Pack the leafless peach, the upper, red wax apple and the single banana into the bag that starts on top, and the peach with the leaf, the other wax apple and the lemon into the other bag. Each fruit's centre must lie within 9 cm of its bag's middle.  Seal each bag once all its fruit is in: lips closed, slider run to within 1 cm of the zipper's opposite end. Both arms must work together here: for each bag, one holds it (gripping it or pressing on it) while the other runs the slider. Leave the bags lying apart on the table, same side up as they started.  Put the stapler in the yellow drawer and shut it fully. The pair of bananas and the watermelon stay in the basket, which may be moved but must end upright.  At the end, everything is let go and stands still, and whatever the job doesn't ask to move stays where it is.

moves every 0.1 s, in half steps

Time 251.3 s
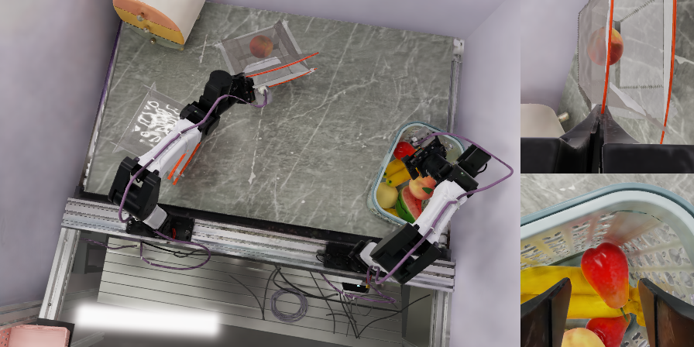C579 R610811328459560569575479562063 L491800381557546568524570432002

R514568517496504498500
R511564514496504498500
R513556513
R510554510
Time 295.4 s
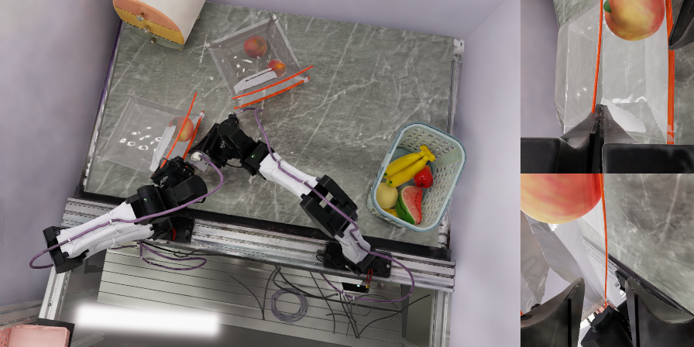C579 R453822327425561525552578465037 L436802320492551585565568465002

R465534513500500497495
R457522514
R458502511504500505500
R464484506505500506500
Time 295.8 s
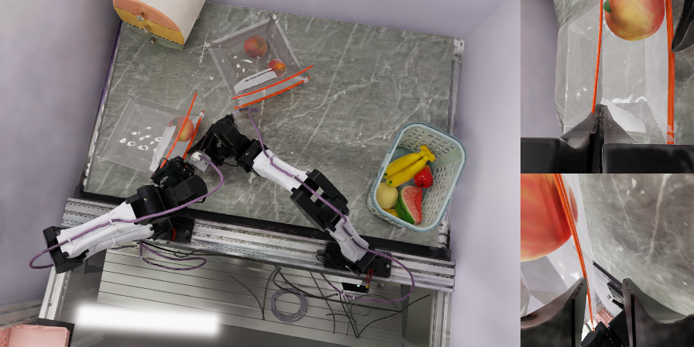C579 R450829330426563524553576463035 L436802320492551585565568465002

R464482503507500505500
R466484502507500505500
R464488503507500505500
R466492502505500503500
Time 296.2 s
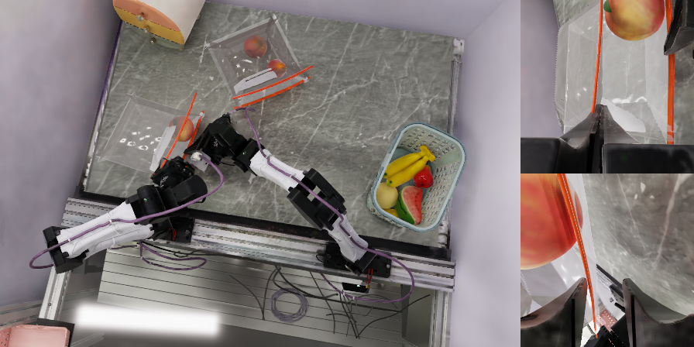C579 R448830330426563524553576463035 L436802320492551585565568465002

R467492504505500503500
R467490504505500503500
R471484503505500503500
R476482499505500503500
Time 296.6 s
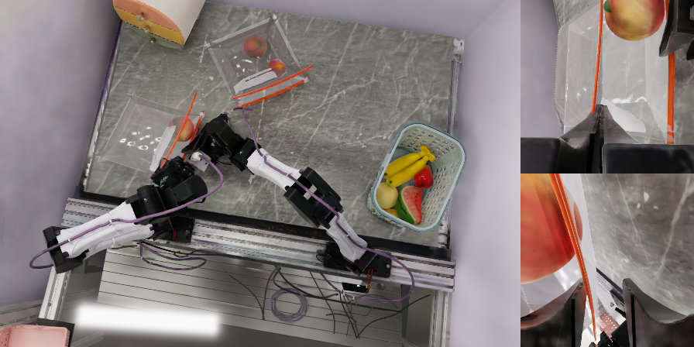C579 R446832331426563524553577463035 L436802320492551585565568465002

R480482498505500503500
R482482497
R482482497
R482482497
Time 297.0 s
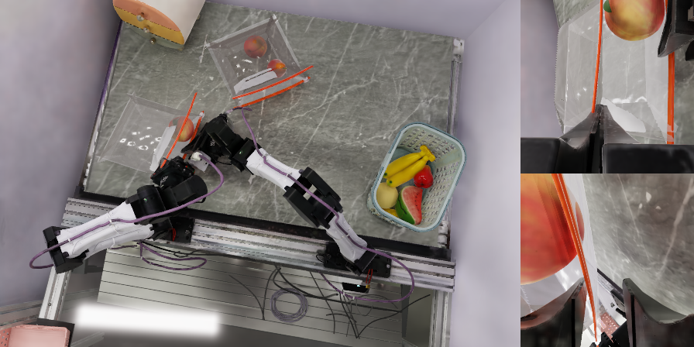C579 R445831331426562524553577464035 L436802320492551585565568465002

R483482498
R487486500
R495494504
hold
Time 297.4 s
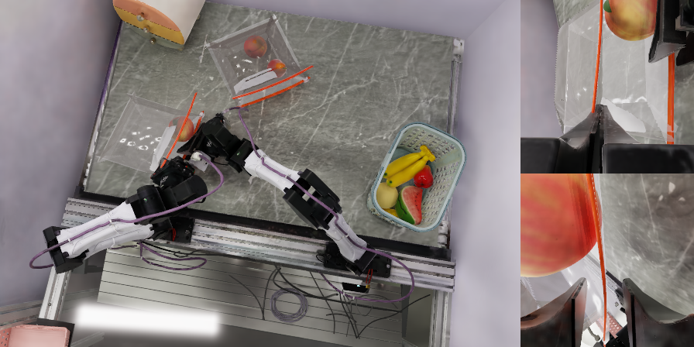C579 R443829330425561525552578465035 L436802320492551585565568465002

R503504503
R501502502
hold
R501502502500500500490
R501502502500500500490
R501500502500500500481
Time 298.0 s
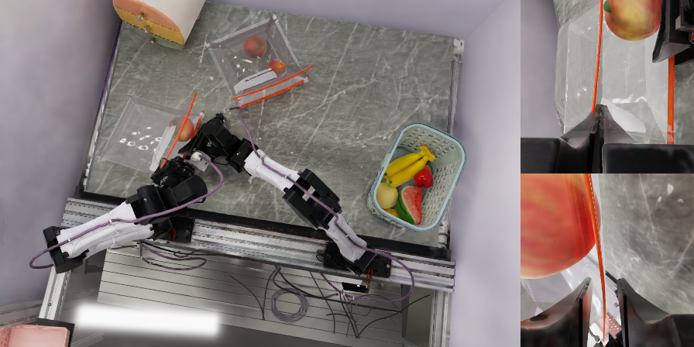C579 R443829331425561525552578465023 L436802320492551585565568465002

R501500502500500500487
R501500502500500500491
hold
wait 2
R501500502500500500494
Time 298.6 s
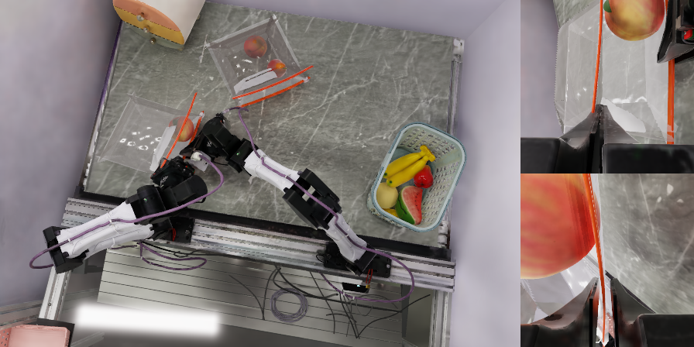C579 R443829331425561525552578465012 L436802320492551585565568465002

R503500500500500500494
R503500500500500500491
hold
hold
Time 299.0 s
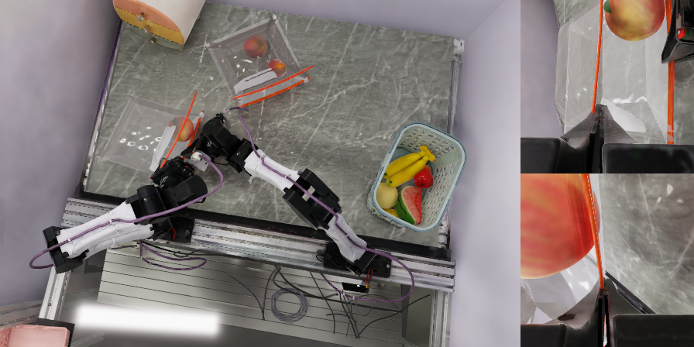C579 R443829331425561525552578465002 L436802320492551585565568465002

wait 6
R503498500501502494499 L502498499503502500499
R507496502503504487499 L502496499507504499499
R508494504503506482499 L500492497510506500499
R512492506504508476499 L499490498513506500499
R516492507504508473499 L499492498513506500499
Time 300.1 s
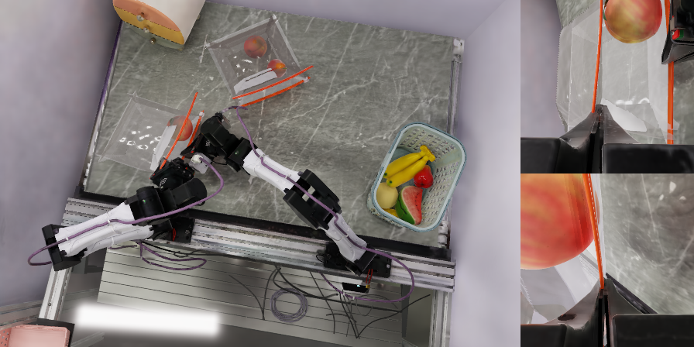C579 R443828331427564526555576466002 L436801319494549587563569466002

R519496508504510471499 L500496500514506499499
R522500508505512468499 L500498500514506499499
R523504509503512466499 L501500502514506499499
R523504509503512466499 L501502502514506499499
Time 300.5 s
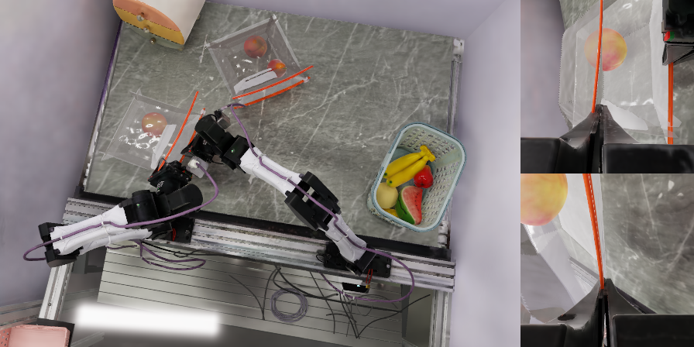C579 R444826331435570528562571466002 L436799319499543590564569468002

R522506508503512466499 L501504502514506499499
R519510508502512467499 L498508501514506501499
R518510506502512467499 L498510501514506504499
R515512506501510476499 L500508503511502504499
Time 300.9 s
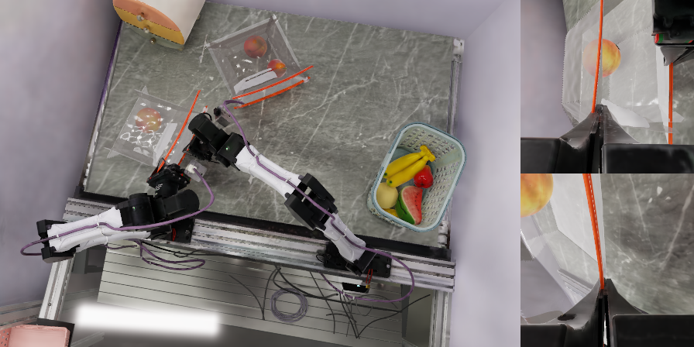C579 R445825332445577531569564466002 L436799319503538593565570470002

R514510504500508482499 L500508503507500505499
R511512501500508487499 L500508503504500505499
R510512502500506490499 L498508504504498505499
R508512501501506492499 L497508503504498505499
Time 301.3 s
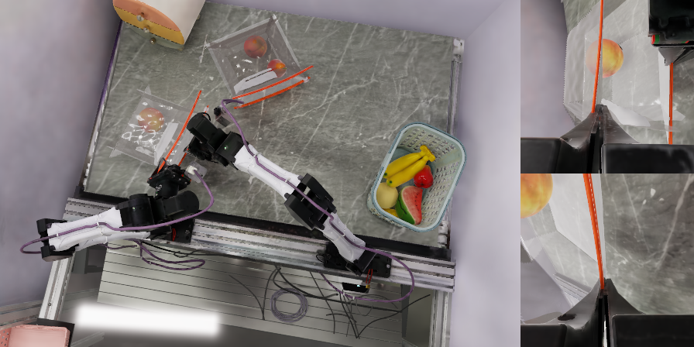C579 R446826333448579532571561465002 L436799319504537593565570470002

R507510502501506492499 L497506503504498505499
R504506502502506493499 L496502501504498505499
R504506502501504494500 L494500502
R503506500 L494500502
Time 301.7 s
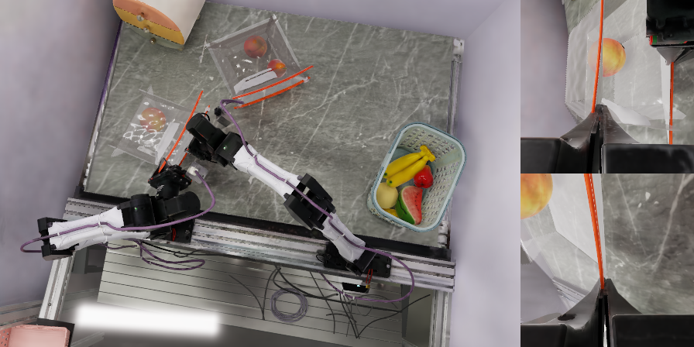C579 R447826333450580533572560464002 L436800319503536593564571470002

R503504500 L496500501
R502504499
R502504499 L497498500
R500504497 L494498499
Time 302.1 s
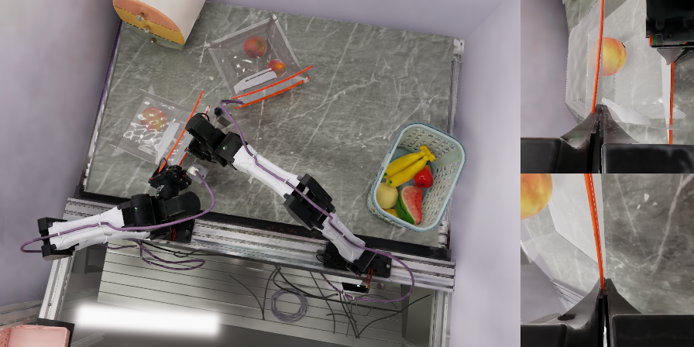C579 R447826333451580534572559464002 L436800319503536593564571471002

R500504497 L494498499
R500504497 L494500499
R502504499 L494500499
R502504499 L496500501
R502504499499500498529 L496498501
R502504499499500498530
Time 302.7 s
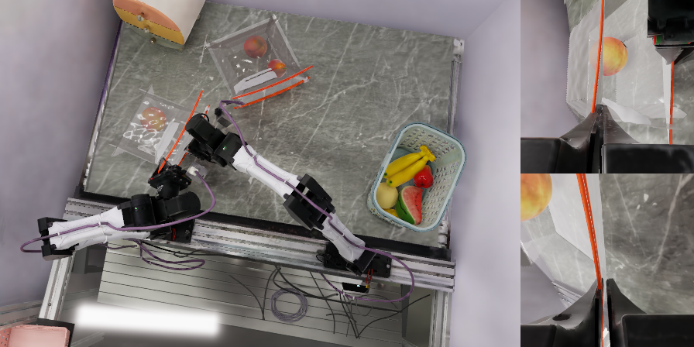C579 R447827333452581534572559463017 L436800319502535594563572472002

R502502499500498500524
R497494497 L506504498
R496490495500494503500 L506504498
R496490495500494503500 L506504498
R496490495 L506504498
R496490495 L506504498
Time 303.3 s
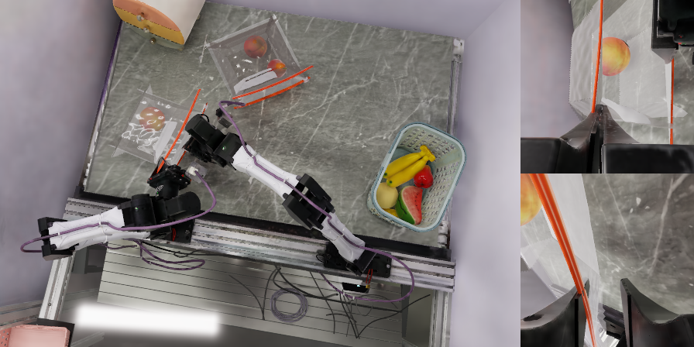C579 R447828333453581534572558462031 L435799319501534594563573473002

R496492495 L504504499
R513468487 L504504499
R529446479 L504504499
R544424472 L504502499
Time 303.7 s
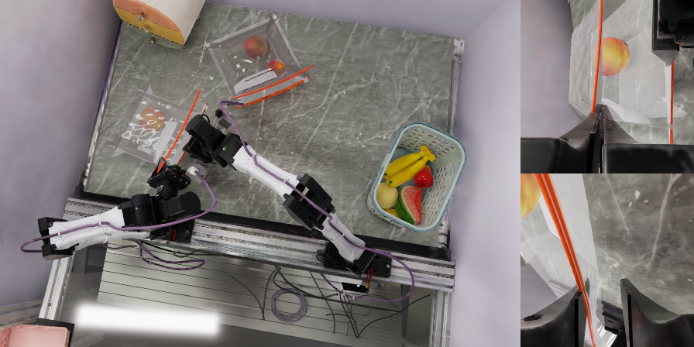C579 R448827331452582532573557462031 L436800319502535594563572472002

R556402464 L504502499
R595404471505504496500
R633422477504506489500
R665446481503508482500
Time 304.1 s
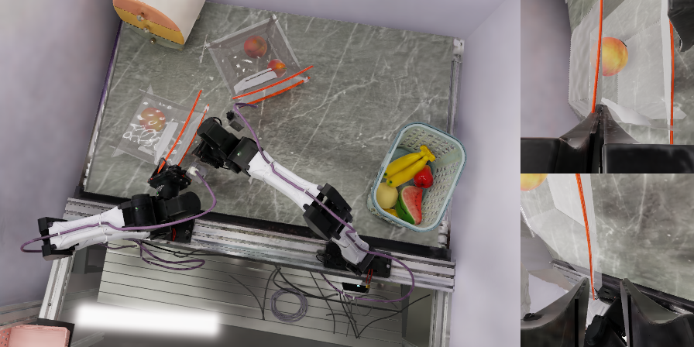C579 R460813325452582533573557463031 L436800319502535594563572471002

R679456491504510476500
R680462495505512475500
R677464490505510475500
R681470484504508473506
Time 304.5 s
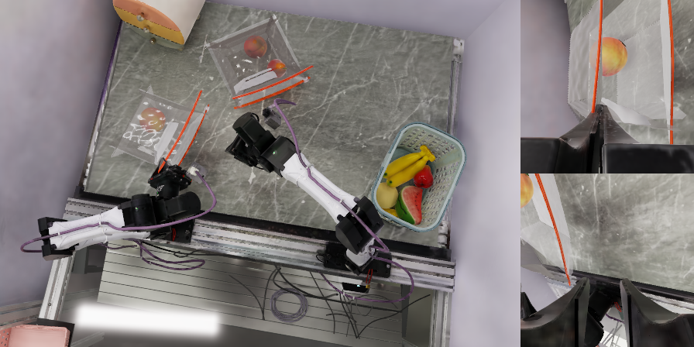C579 R485805326461584536575552460031 L436800319502536593563572471002

R681472481504508471506
R681472479503508469506
R683476477502508467500
R684480476500508469500
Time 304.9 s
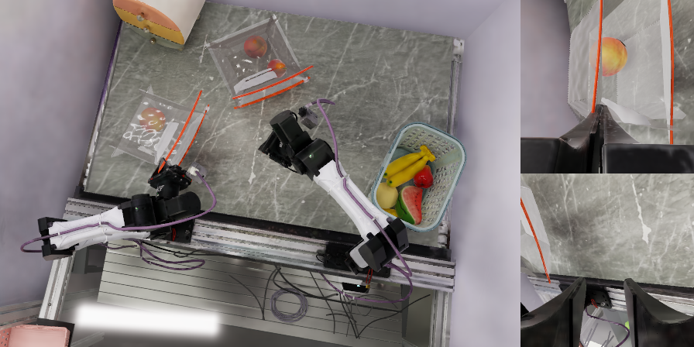C579 R510796325470586541578547458037 L436800319502536593563572471002

R686482472499506467500
R684484469498506466500
R682486467497506464500
R680492464497506461506
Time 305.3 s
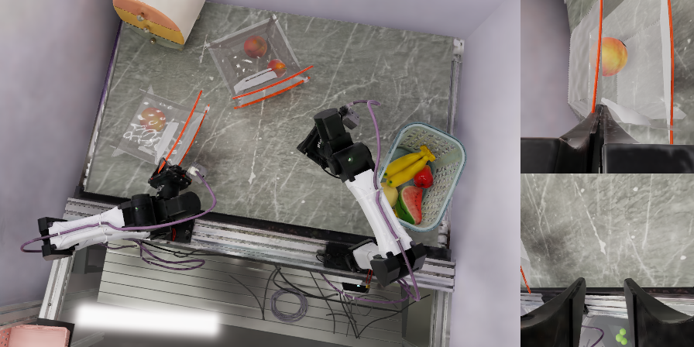C579 R536790324482588544580540454038 L436800319503536593563572471002

R680494464494508458506
R680498464498508453507
R678500465497510448500
R680502467499514442506
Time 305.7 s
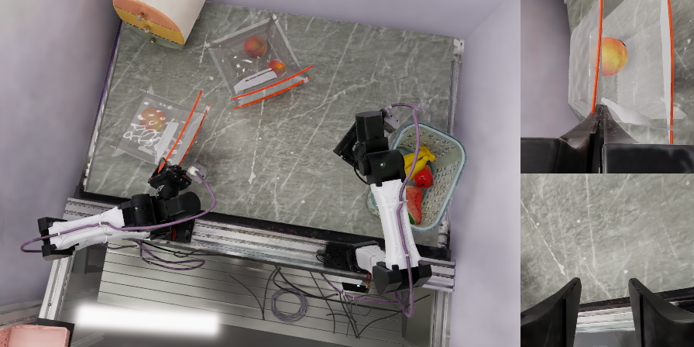C579 R562787321501589546582526449046 L436800319503535593563572471002

R682506467499516436505
R685510468500518433508
R688514471498520432505
R690508479503522431507
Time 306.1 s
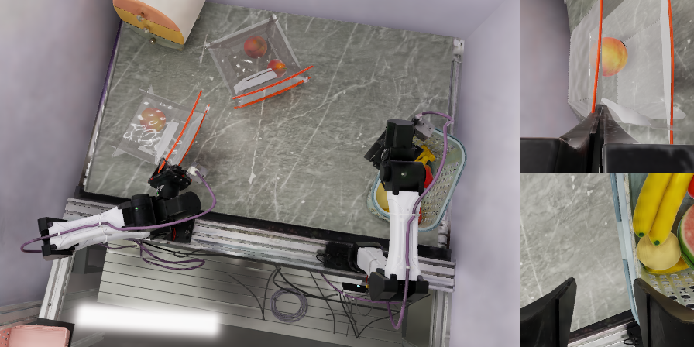C579 R587788317529584545580504440055 L436800319503535593563572471002

R689502485504522429500
R689496488506522428507
R689490491507522427505
R637486497507516445500
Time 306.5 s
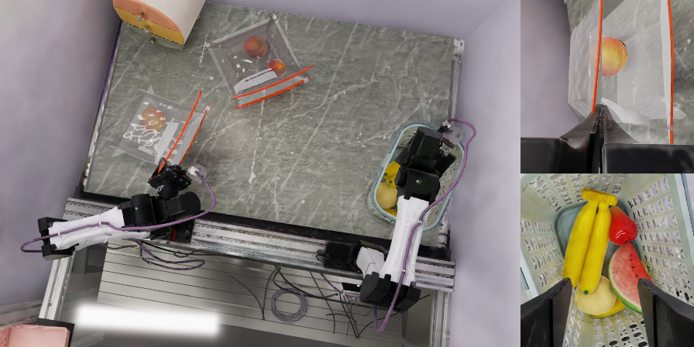C579 R613790314556572541571483432062 L436800319503535593563572471002

R583484504505508462500
R540482508507504477500
R521490506505502483500
R516496497501504489500
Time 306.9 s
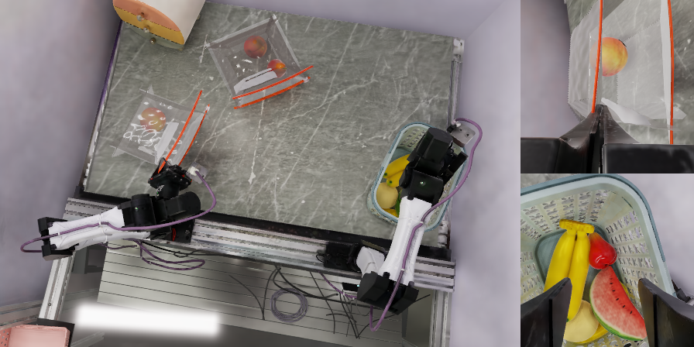C579 R620788315563565542569477431062 L436800319503535593563572471002

R513502494501506492500
R509502495501506494500
R507502496502504496500
R503500497
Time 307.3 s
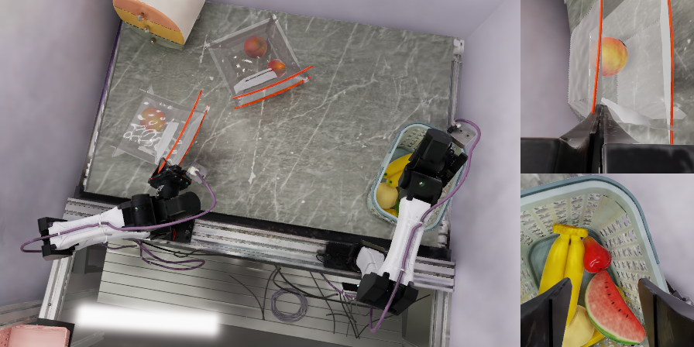C579 R621788314566563541567475430062 L436800319503535593563572471002

hold
hold
hold
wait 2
R491526486497500497500
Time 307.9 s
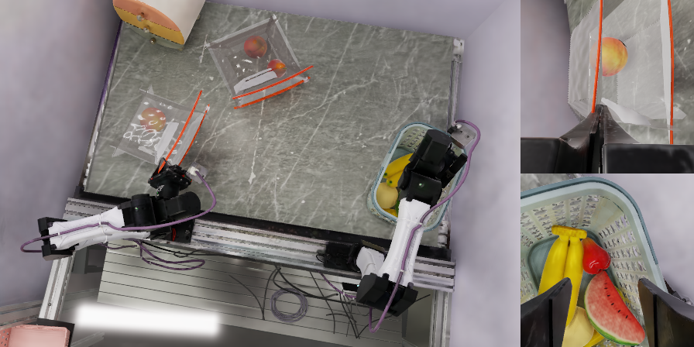C579 R621788314567562541566475430062 L436800319503535593563572471002

R484552471495498494500
R482558468494498492500
R489560478496498493500
R502560490501498492500
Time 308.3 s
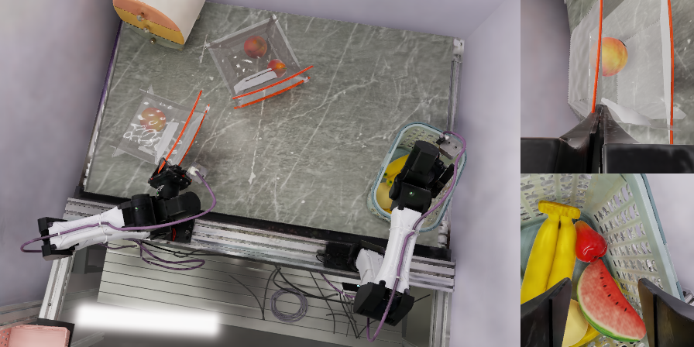C579 R619798308568562539566471431062 L436800319503535593563572471002

R506548498502500493500
R510554500
R518552506503500495500
R518544506505500496500
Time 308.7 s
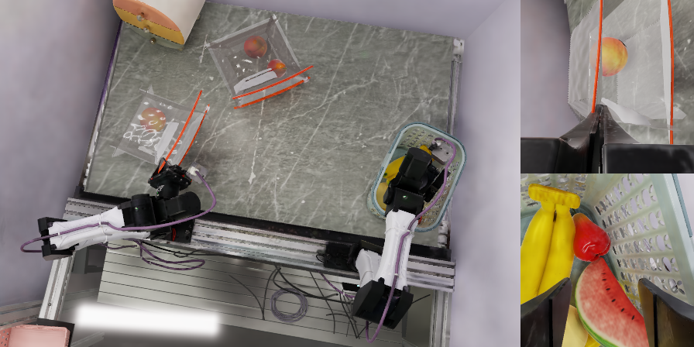C579 R619809307569562538566469432062 L436800319503535593563572471002

R518556503
R520558509
R516556510
R516566510501496502500
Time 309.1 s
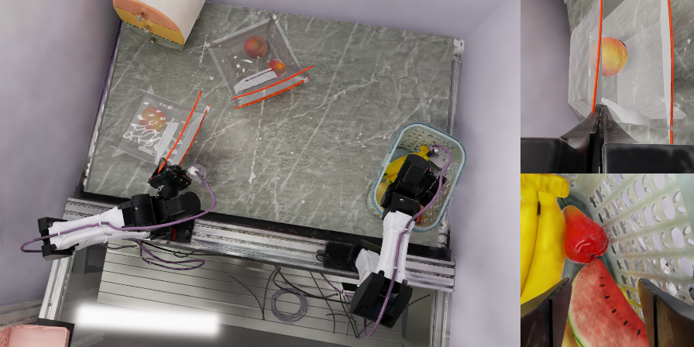C579 R622818305570561537564467431062 L436800319503535593563572471002

R518568516503494503500
R515560516504494502500
R519558523503494503500
R522542534506494501500
